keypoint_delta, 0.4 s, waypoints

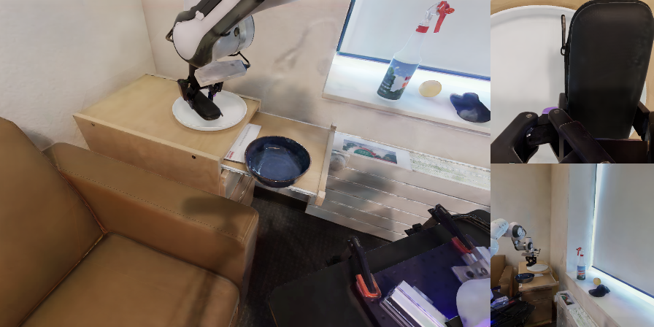R -119 399 681, -13 98 16, -83 -2 -56, 58. Camera 470, 4 70 72, 100 -6 0

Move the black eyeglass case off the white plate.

R497499401453499477539503500
